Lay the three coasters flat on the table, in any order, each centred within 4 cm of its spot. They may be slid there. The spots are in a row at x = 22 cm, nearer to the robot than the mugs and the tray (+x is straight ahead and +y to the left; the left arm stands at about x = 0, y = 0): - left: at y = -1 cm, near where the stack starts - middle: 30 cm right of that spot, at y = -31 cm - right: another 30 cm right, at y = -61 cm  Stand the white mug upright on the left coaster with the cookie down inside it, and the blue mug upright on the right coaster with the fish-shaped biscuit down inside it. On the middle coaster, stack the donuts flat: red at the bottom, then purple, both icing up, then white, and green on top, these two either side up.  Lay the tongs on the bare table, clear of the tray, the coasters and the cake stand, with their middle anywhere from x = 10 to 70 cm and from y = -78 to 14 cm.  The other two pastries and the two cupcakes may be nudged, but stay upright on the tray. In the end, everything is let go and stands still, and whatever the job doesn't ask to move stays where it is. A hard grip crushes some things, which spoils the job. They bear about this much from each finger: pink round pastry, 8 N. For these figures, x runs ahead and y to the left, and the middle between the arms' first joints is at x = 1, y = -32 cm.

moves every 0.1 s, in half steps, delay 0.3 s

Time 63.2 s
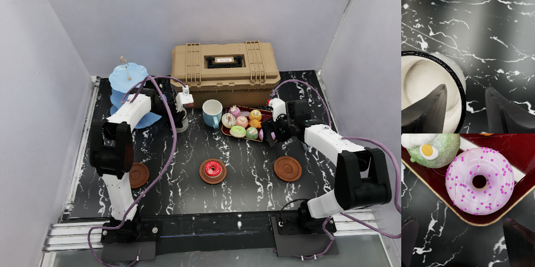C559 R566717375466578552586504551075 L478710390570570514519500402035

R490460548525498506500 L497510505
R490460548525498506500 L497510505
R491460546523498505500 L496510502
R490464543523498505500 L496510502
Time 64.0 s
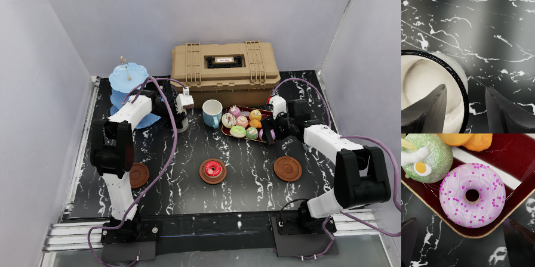C559 R566716379466574557587502549075 L477713390569571514520501402035

R496488507
R496494502
hold
R500504496
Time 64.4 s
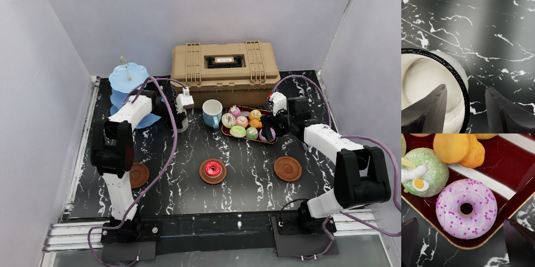C559 R566714382465571561587500549075 L477713390569571515520500402035

R500504496
R500504496
R500504496
R500504496
R500504496
R500504496
R500504496
R500504496
R499502497
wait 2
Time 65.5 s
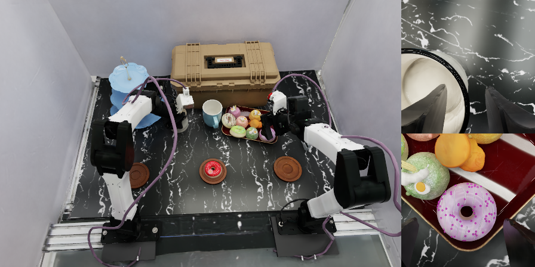C559 R565713383464570562587500550075 L477713390569571515520500402035

hold
hold
R502500501 L500500500500500500466
L500500500500500500466
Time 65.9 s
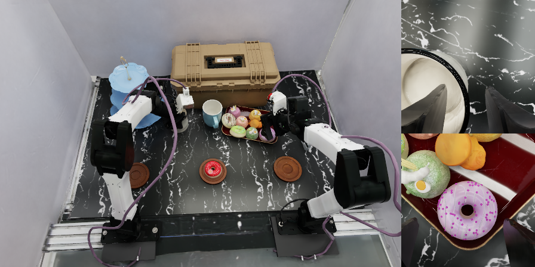C559 R565713382465571561587500550075 L477713390569571515520500402035

R501522503 L501482498500500500478
R501538505 L503470495500500500495
R501550505 L503460495500500500494
R502550504 L503456495500500500494
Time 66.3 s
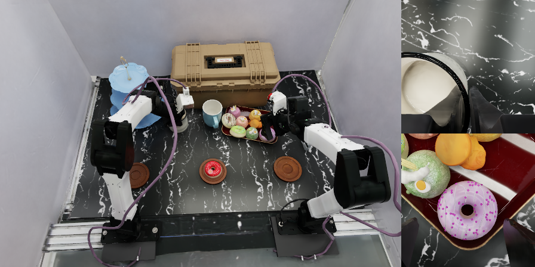C559 R565713382465571561587501550075 L477713390569571515520500402007

R502540501 L505446496
R501528505506498501500 L507440500
R501524503506498501500 L510436503508500498494
R502524501 L509432508511500497494
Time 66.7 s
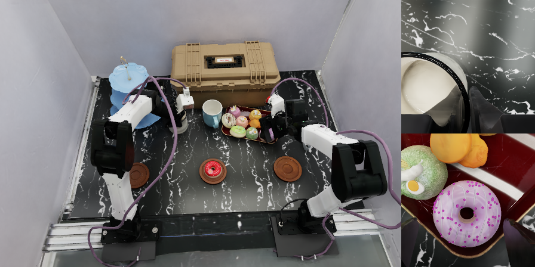C559 R565720383465572559587501550075 L477713389568572512520497402007

R501524498 L510428511514500497494
R503524499 L510422515515500495494
R503524499 L510418518518500494494
R502520497 L509420520520500494494
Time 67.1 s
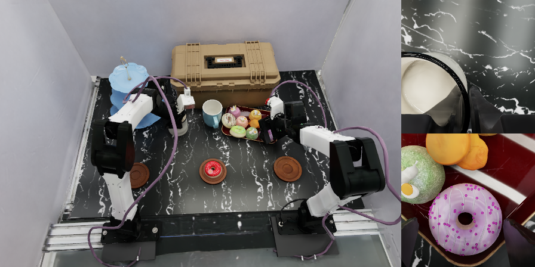C559 R565722383464571560587501550075 L478712386567573509521493402007

R502516497 L510426522522502495494
R502510497 L508428521522502495494
R502510497 L508428521522502495494
R501510494 L509428524522502495494
